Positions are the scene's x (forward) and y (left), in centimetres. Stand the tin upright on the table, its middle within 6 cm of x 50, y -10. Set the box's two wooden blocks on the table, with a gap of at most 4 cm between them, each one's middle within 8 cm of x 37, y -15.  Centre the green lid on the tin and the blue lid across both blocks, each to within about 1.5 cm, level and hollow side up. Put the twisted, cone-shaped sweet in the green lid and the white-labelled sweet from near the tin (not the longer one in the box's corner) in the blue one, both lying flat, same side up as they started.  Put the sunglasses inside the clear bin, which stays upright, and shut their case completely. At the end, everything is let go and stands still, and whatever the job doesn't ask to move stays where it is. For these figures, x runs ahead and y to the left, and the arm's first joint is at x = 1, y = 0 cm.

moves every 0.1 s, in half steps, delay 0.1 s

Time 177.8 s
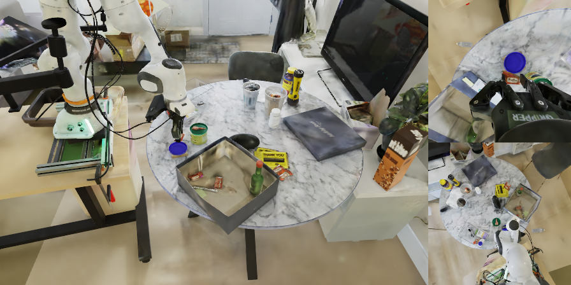C543 R455698472498600500509500600044e395539488

R487570530
R499572519
R507562511
R515556502
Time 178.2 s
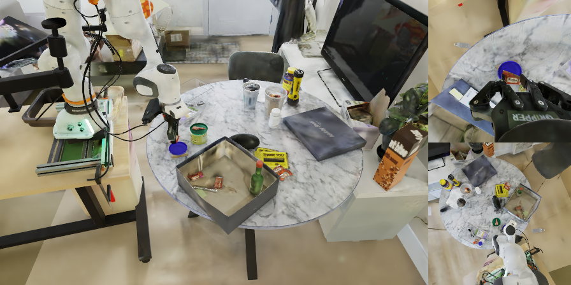C543 R450707477498600500508500600044e400542488

R522546496
R527540493
R531534492
R533530491
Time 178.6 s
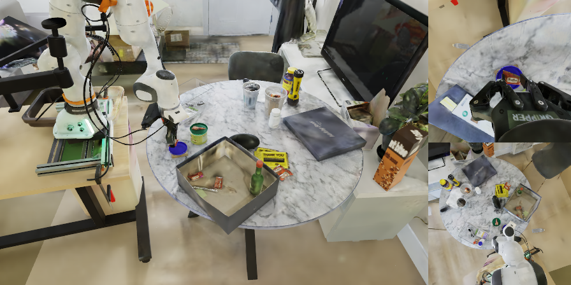C543 R448713478498600500508501600044e406546488

R533528493
R533526493
R533526493
R533526493
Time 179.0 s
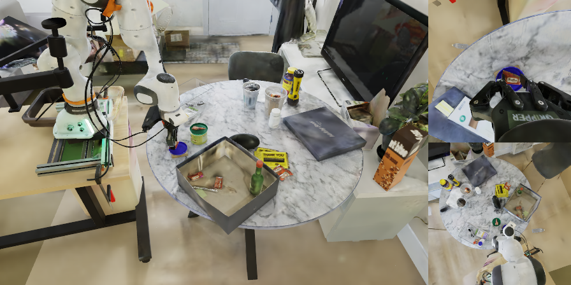C543 R448716478498600500509501600044e409549487

R533520491
R531516492
R531510492
R531508494501496496490
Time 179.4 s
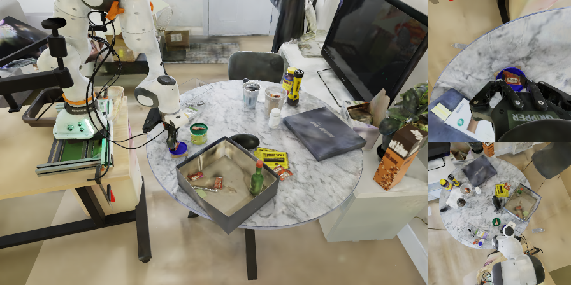C543 R448717478498600500509501600044e411550487

R531506494501496496490
R531506494501496496490
R525506493
R517506494
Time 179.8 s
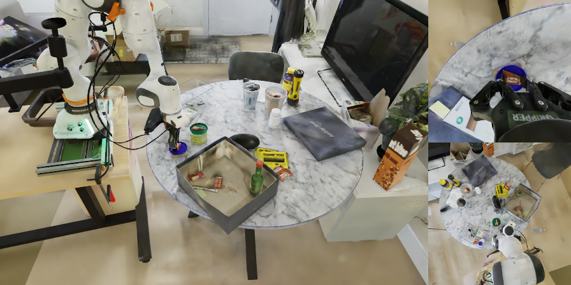C543 R451718477499600500508500600044e411551486

R507504496
hold
hold
R499498502
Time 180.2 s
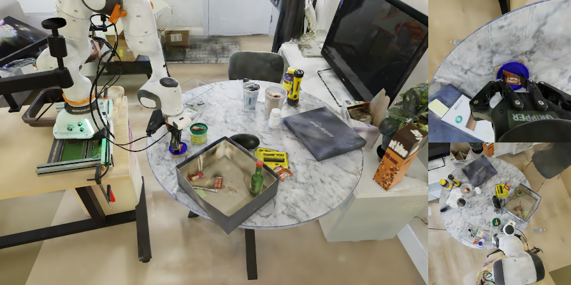C543 R452719476500600500507500600044e412552485

R499496502
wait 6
R498496501500500500514
R498496501500500500510
R498496501500500500510
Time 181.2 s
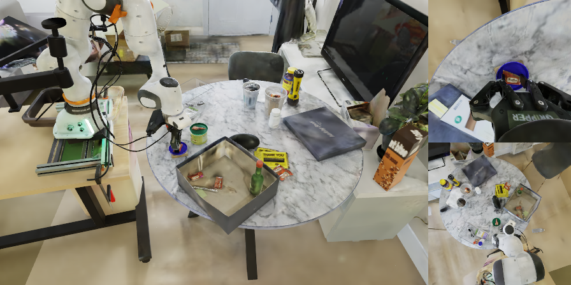C543 R453719477500600500507500600050e412552485

hold
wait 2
R496498501
hold
hold
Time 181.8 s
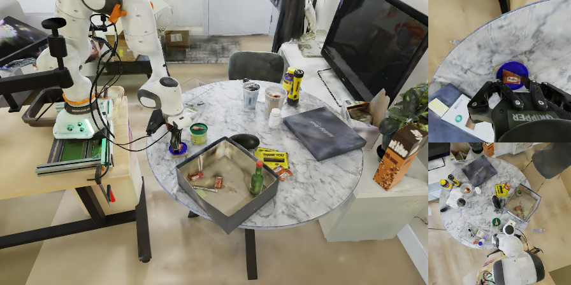C543 R452718477500600500507500600054e412552485

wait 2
R500478500
R500458500
R500420500500500500534
R496390501501500502534
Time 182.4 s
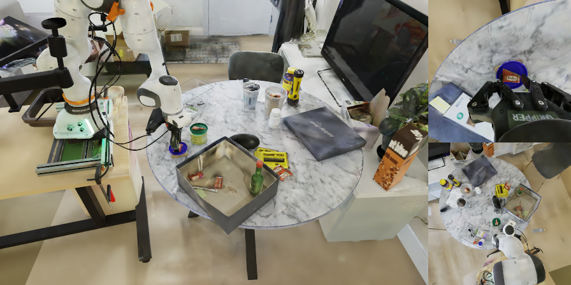C543 R453715477501600500507500600057e407548486

R494362500501500502531
R492344500501500502521
R488356501499502502512
R485374500
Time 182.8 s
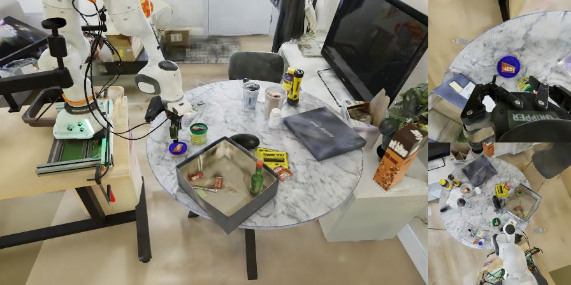C543 R454696477501600501506499600088e392538489

R483420496
R484458494
R488486493
R492500492
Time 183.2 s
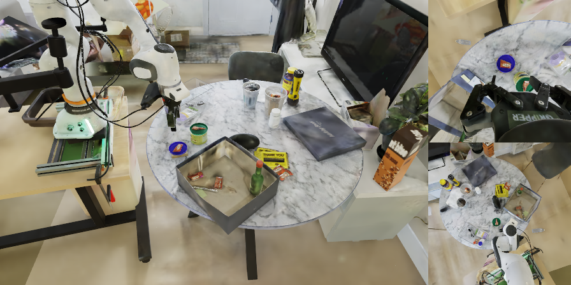C543 R453685478501600501506499600088e379533490

R496504491
R500504492
R502502493
R505502497
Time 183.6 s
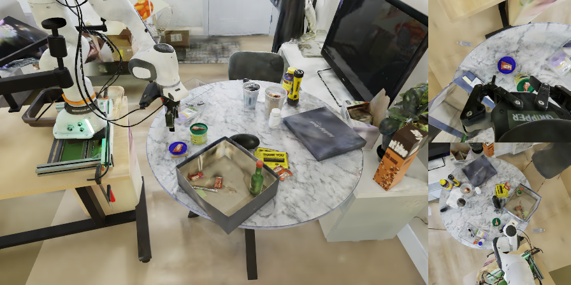C543 R452685477500600500507500600088e378532490

R506502498
R506502500
R506502500
R506502498
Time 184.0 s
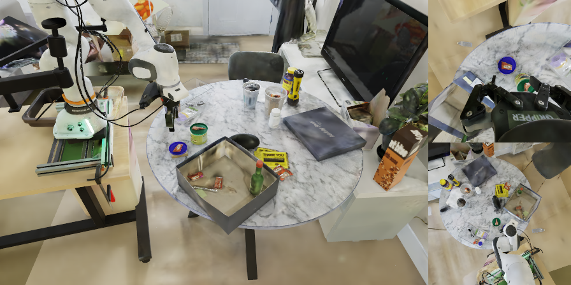C543 R452685477500600500507500600088e378532490

R504502499
hold
hold
hold
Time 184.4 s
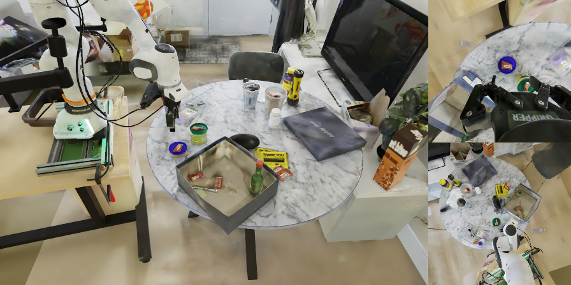C543 R452686477499600500507500600088e379533490

hold
hold
hold
hold
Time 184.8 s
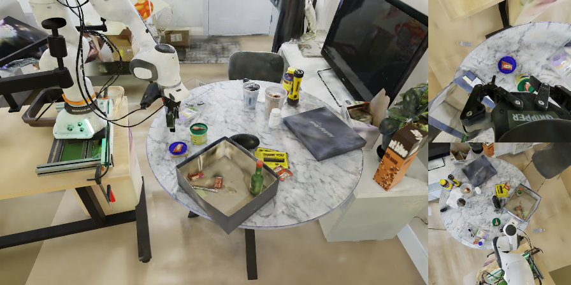C543 R452686477499600500507500600088e379533490

hold
hold
hold
hold
